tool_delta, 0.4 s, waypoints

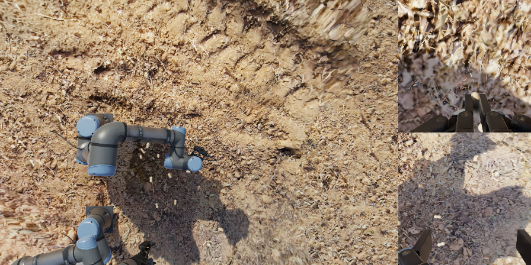R -182 1535 -580, 47 88 3, 1 2 -100, 87. L -5 1921 -178, -6 100 -4, 84 3 -54, 10. Camera 1991, 2 100 0, 100 -2 0

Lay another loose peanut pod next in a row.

R500500500 L511604534500506478501
